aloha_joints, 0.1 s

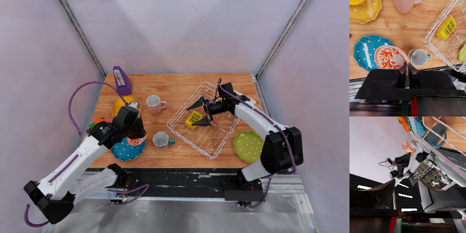R joints 18 90 66 -36 -67 77, 252 -50 238, -9 93 -34, -67 -31 -68, 73. L joints -34 54 54 -54 -8 -35, 197 179 178, 57 -21 -80, 0 -97 26, 5. Camera -113 11 855, 51 3 -86, 2 -100 -2
[-0.591, 0.939, 0.947, -0.938, -0.146, -0.618, 0.05, 0.308, 1.571, 1.156, -0.620, -1.171, 1.343, 0.80]

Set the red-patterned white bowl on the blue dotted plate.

[-0.603, 1.051, 0.968, -1.054, -0.302, -0.551, 0.00, 0.308, 1.571, 1.156, -0.620, -1.171, 1.343, 0.79]
